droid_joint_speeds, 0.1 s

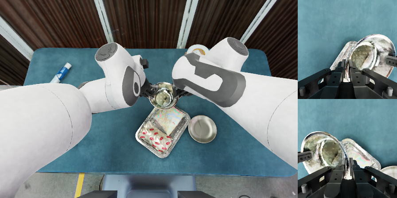R joints -4 5 11 -136 29 138 -62, 488 -138 157, -3 34 -94, 2 -94 -34, 8. L joints -19 11 -6 -132 -33 147 -43, 488 -18 151, 0 -35 -94, 1 -94 35, 6. Camera 199 -19 834, 37 1 -93, 0 -100 -1

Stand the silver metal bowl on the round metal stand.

[0.01, 0.01, -0.01, 0.02, -0.05, -0.01, 0.06, 1.00, 0.00, 0.00, 0.00, 0.00, 0.00, 0.00, 0.00, 1.00]
